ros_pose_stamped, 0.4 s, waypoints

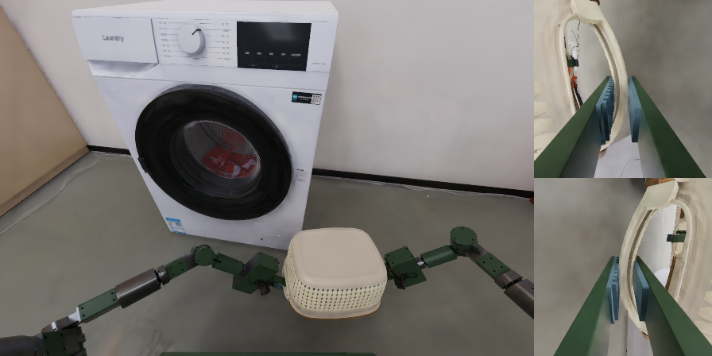R 462 -343 156, -8 81 -58, 6 58 81, 12. L 449 -53 156, -3 -82 -58, -11 58 -81, 12. Base. Camera 139 -2 893, 75 1 -66, 0 -100 0
right_pose: {position: {x: 0.4624, y: -0.3433, z: 0.1561}, orientation: {x: -0.006, y: -0.888, z: -0.458, w: 0.051}}
right_gripper: {position: 0.0121}
left_pose: {position: {x: 0.4486, y: -0.0534, z: 0.1561}, orientation: {x: 0.040, y: -0.887, z: 0.459, w: 0.037}}
left_gripper: {position: 0.0124}
base: {forward: 0.0000, left: 0.0000, turn_left: 0.000}

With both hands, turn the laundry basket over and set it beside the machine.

right_pose: {position: {x: 0.4623, y: -0.3433, z: 0.1561}, orientation: {x: -0.007, y: -0.888, z: -0.458, w: 0.051}}
right_gripper: {position: 0.0000}
left_pose: {position: {x: 0.4488, y: -0.0534, z: 0.1561}, orientation: {x: 0.040, y: -0.887, z: 0.459, w: 0.037}}
left_gripper: {position: 0.0000}
base: {forward: 0.0046, left: -0.0189, turn_left: -0.023}
